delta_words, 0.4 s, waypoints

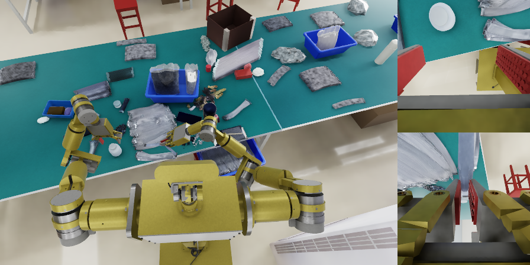R -197 1060 558, -72 69 5, -7 0 -100, 9. L -463 1015 536, 0 100 1, 100 0 4, 81. Camera 1235, 0 86 51, 100 0 0

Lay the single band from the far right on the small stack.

R left 65 down 68 near 2 tipleft 2 close 5 L right 0 tipaway 0 open 2
